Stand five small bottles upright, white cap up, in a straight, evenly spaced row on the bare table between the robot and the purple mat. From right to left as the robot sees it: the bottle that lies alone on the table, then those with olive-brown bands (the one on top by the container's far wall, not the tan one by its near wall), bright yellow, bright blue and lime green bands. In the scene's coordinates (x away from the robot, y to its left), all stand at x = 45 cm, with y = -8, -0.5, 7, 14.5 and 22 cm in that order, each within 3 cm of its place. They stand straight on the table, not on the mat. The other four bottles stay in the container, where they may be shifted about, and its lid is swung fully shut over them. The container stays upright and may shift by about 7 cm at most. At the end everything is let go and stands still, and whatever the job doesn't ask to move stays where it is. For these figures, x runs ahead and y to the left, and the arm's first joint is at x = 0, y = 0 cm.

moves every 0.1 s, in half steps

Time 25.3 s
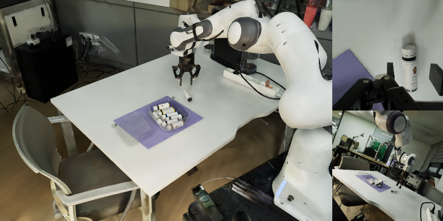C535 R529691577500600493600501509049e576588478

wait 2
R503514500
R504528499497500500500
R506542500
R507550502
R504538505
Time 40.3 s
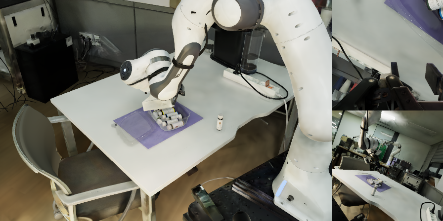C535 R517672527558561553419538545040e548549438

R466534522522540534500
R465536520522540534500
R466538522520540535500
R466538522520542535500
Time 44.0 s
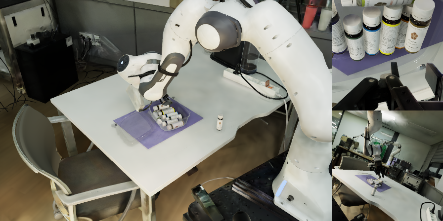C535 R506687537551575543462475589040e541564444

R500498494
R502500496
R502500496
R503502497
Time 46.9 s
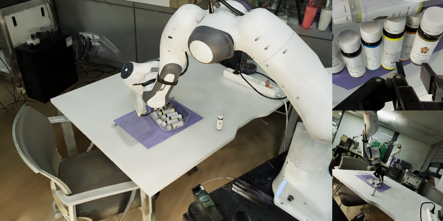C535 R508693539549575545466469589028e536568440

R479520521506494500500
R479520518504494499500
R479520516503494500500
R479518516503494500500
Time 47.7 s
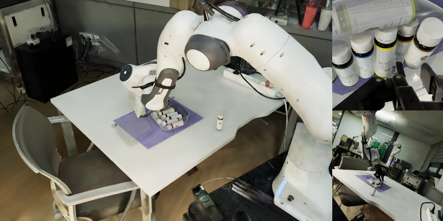C535 R507695541549573548464467587028e533572438

R500500500500500500500
hold
hold
hold
R500500500500500500472
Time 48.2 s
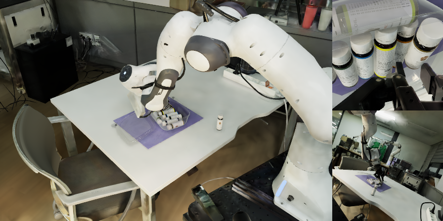C535 R507695541549573548464467587027e533572438

R500500500500500500472
R502500499500500500474
R503506495499500498482
R502510493497500500489
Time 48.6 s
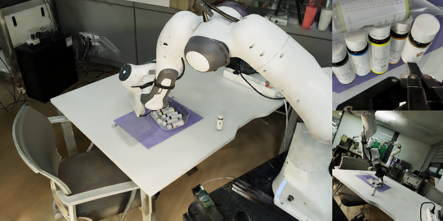C535 R506694542549572549463466587000e533572438

R503512492
R503512492
R503510492
R503510492
R503510492
R503510492
R503510492
R503510492
R503510492
R503510492
R503510492
R503510492
R503510492
R503510492
R503510492
R500498494494496500500
R499486496492492497500
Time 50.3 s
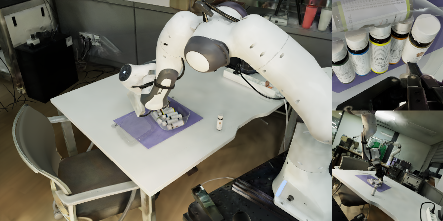C535 R506694542549572549462467586000e533572438

R493478495486492493500
R488472492481496493500
R478470487475498493500
R473470487473500494500
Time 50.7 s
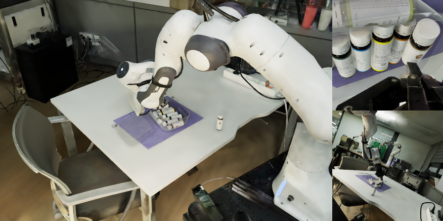C535 R504693541550574545457476587000e533572439

R481472490479502494500
R486474493480504496500
R492478497482504494500
R492480497482504494500
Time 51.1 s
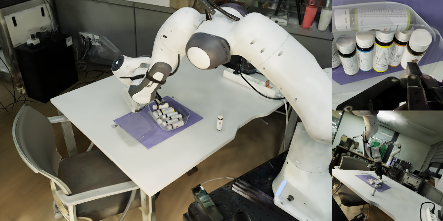C535 R500692539550578538456485589000e534573441

R497482500486504493500
R496482501488504492500
R494482500486504491500
R494482500488504492500
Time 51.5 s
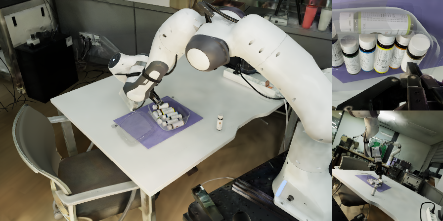C535 R498692539552579533456492589000e534576443

R497482503492504494500
R501482504495504497500
R504484505497504497500
R505482503
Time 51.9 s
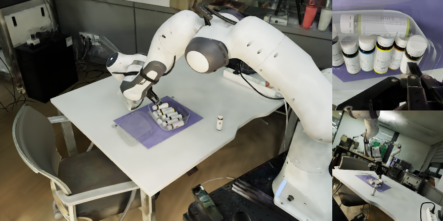C535 R497692539553579531456494590000e534578444

R508482503
R508482503
R508486503
R506490500
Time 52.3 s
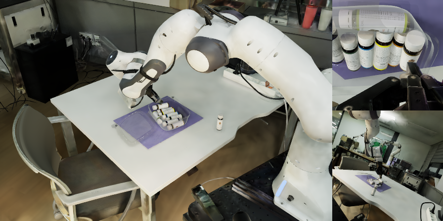C535 R498691539554579530457495590000e535578445

R503492497
R502494496
R502494499
R502494499
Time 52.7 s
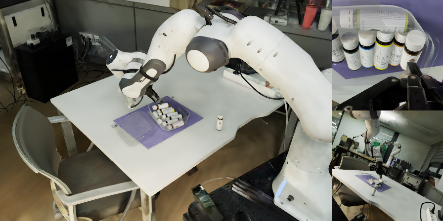C535 R498691539554579529458496591000e535578445

R503494500
R503494500
R503496500
R504496499
R503498497
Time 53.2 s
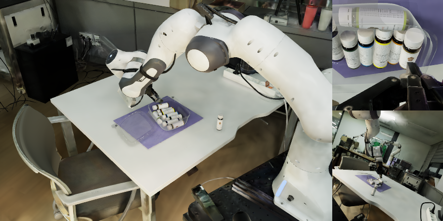C535 R498690540554579529457495590000e535578445

R503500497
R503500497
R503500497
hold
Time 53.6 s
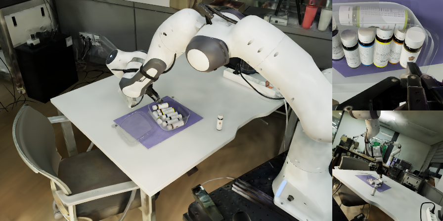C535 R498690539554578530457496590000e535578445

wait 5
R497508503497500500500
R497514503
R494520508
R492524512
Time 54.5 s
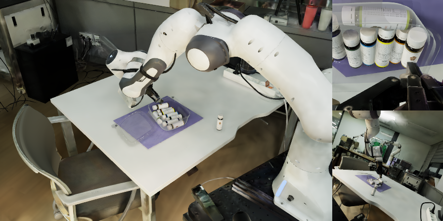C535 R498690539555578529457496590000e535577445

R493530514
R492534515
R492530512
R494526508
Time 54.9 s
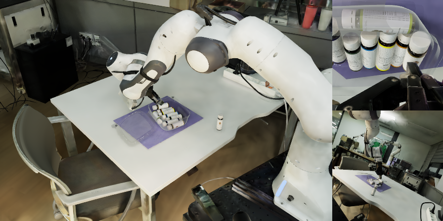C535 R499692539555578529457497590000e535579445

R496520501
R498518494
R502518487
R504518480
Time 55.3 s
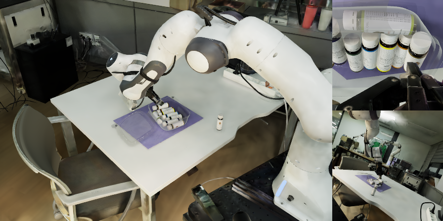C535 R499692538555578529457497590000e535578445

R509516477
R512516474
R510504478
R507488483
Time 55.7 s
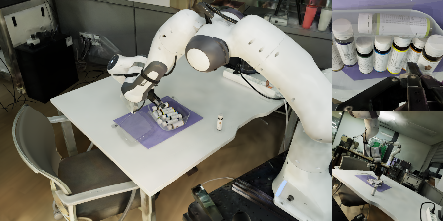C535 R500694535556578528457498590000e534577444

R499472493505500509500
R494464500510500512500
R494466505516500515500
R494470508520500517500
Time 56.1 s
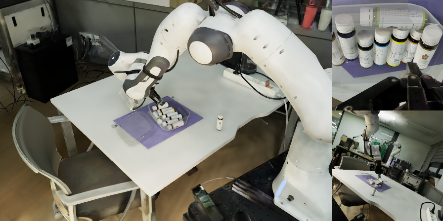C535 R500689534553579530457494590000e536571442

R498482507515500514500
R501492504511500509500
R501498504505500506500
R501500507504500505500
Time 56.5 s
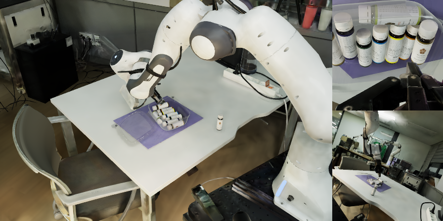C535 R500687534550580534457488590000e536567440

R498500510
R496500511504500505500
R497498508
R498500504
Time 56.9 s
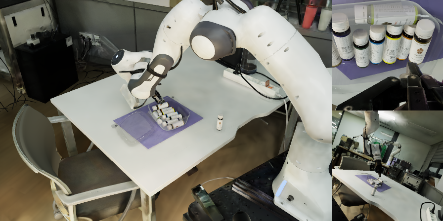C535 R500687535548580535458486589000e537567440

R498500501
hold
hold
hold
hold
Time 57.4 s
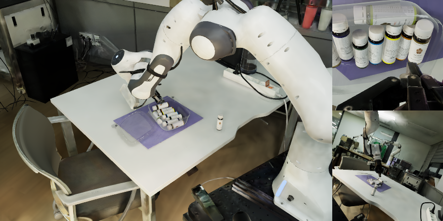C535 R499687535548580536458485589000e536566440

R500502500509498508531
R500504500519496516531
R505504496527496522529
R508504491530496522519
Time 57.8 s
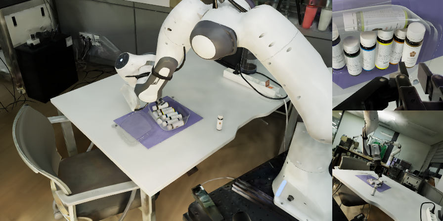C535 R498688536541580545457473586026e536564437

R509502486531496523509
R509500486529494525500
R508500488531494526500e467498423
R506500489531494526500e448526397
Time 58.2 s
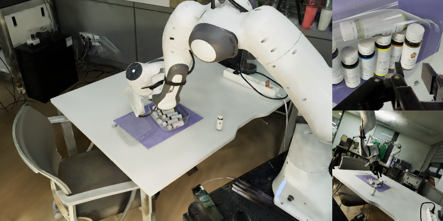C535 R499689535528576558460454579030e533563429

R505500493532494525500
R499506496534496524500
R494510502537496524500
R491510511539494524500
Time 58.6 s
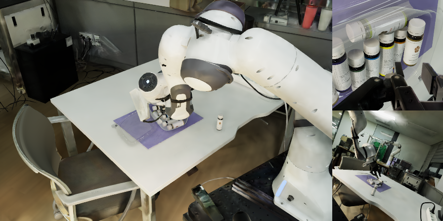C535 R501689532517571568467439572030e525570411

R487514519534492518500
R485516526530492513500
R484512527522494507500
R483508526514496504500
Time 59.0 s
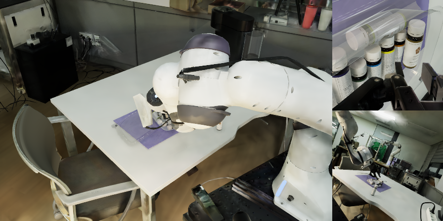C535 R502691532511563577470428563030e520584399

R483504520508498501500
R479500516
R478500514
R476502513
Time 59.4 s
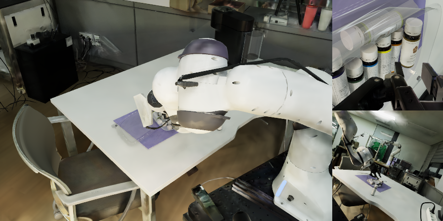C535 R501690533510562578471427562030e519587398

R479506510
R487508509
R495508507
R501506504
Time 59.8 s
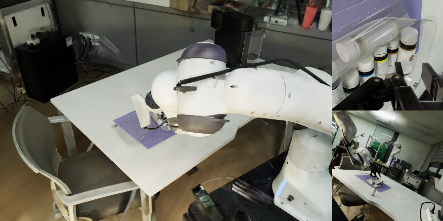C535 R499691534509561579470426560030e519589398

R504502502
hold
hold
hold
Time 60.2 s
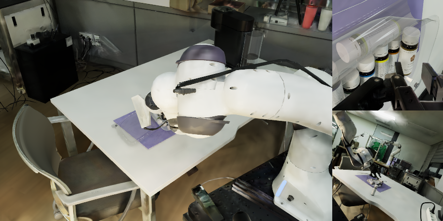C535 R499691535510560579470426560030e519590398

hold
hold
hold
hold
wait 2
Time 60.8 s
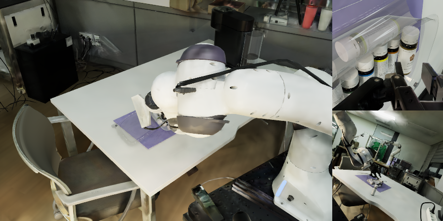C535 R499691535510560579470426560030e519590399

hold
hold
R502502496
R502504496
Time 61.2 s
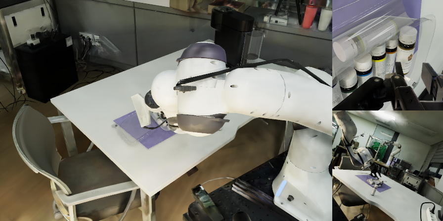C535 R499691535510560579470426560030e519589399

R502504496
R502504496
R503504497
hold
hold
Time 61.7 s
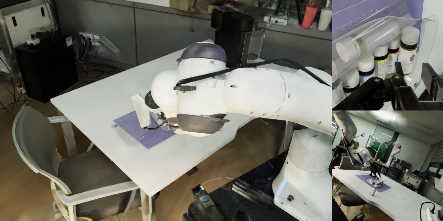C535 R499691535510561579470426561030e519589399

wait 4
R493502501496498501500
R489506502493498501500
R484508503491498502500
R484510509493498501500
R482512513
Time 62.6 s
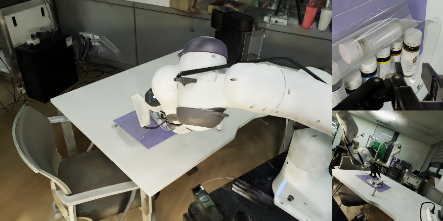C535 R499692535509564577471428563030e519587401

R485512513
R486514515e495524507
R486516515e495530504
R488514513
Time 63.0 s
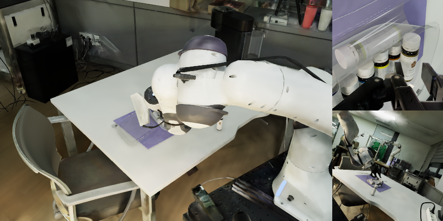C535 R498693536509565576471429564030e519586403

R489518515
R490518519
R491520523
R490522525
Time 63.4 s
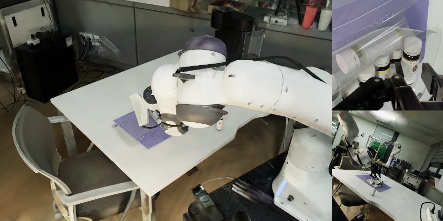C535 R497694536509566575470430565030e519587404

R490520522e493548501
R490518519e493546498
R492516515
R492516512
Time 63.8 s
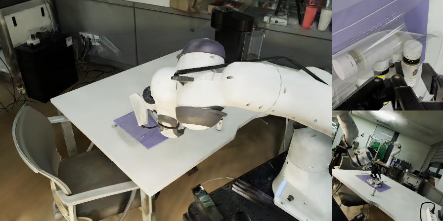C535 R496695537509566575471430565030e519589404

R495512512
R495510512
R495508510
R497506508
